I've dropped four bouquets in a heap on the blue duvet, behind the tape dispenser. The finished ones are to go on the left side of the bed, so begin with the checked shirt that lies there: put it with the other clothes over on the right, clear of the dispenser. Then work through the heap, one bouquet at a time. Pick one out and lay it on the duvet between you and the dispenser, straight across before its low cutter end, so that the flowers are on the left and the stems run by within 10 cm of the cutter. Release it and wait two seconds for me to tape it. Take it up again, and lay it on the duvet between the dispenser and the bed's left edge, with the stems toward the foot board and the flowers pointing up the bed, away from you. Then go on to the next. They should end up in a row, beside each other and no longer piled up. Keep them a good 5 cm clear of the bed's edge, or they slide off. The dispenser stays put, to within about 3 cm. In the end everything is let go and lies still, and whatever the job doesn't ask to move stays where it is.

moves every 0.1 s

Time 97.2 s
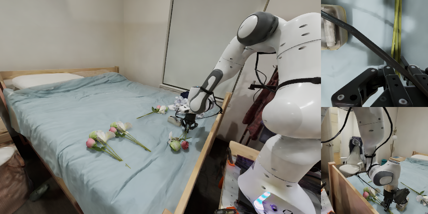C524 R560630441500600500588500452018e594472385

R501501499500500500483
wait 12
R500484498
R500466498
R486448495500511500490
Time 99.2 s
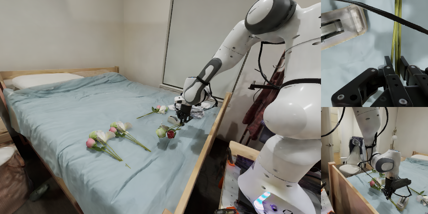C524 R549615441499600502571502429017e591464376

R435485474498548499490
R437490479498549499490
R438490485498550498490
R436491488497551498490
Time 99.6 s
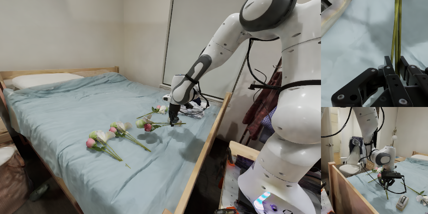C524 R526612433500600503522503402017e578464371

R434493489497551499490
R432495489497551499490
R432496489497550499490
R436508490496547499490
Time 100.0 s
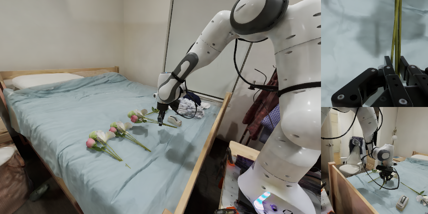C524 R509611429501600502476503403017e569466368

R440519491496544499490
R458533494496530499490
R475544498496518498490
R488540501497509499490
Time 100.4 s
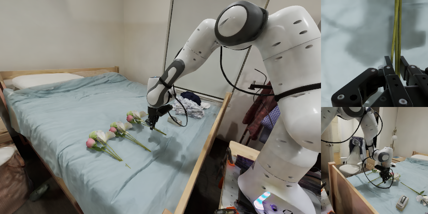C524 R495620426503600500444502417017e558475369

R493532504497505500490
R493522503498503501490
R492514502498502501490
R491506500
